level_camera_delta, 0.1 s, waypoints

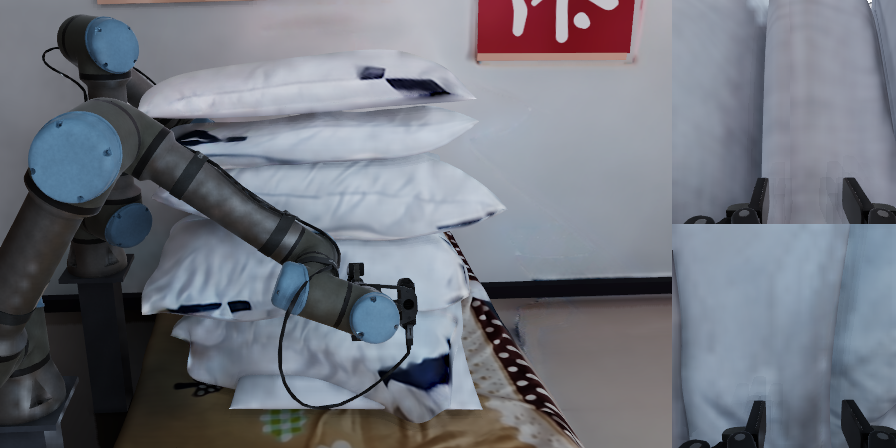R 35 629 1277, -7 35 93, 5 94 -35, 53. L -143 625 1763, 50 31 -81, 3 -94 -34, 52. Camera 950, 0 35 94, 100 0 0

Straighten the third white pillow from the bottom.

R500506499500500501499 L499505500500500500501
